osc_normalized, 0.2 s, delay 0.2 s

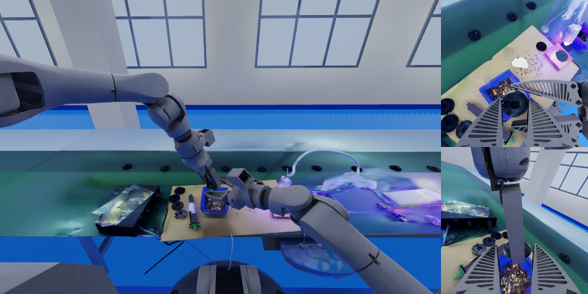R 298 53 147, 65 66 -37, 76 -58 30, 71. L 304 60 159, 21 -33 -92, -64 -76 12, 51. Base. Camera -243 25 602, 89 0 -46, 0 -100 0

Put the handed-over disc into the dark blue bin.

[0.011, -0.005, 0.003, -0.003, -0.009, -0.008, 0.48, -0.003, 0.001, -0.001, 0.000, 0.000, 0.000, 0.50, 0.000, 0.000, 0.000]
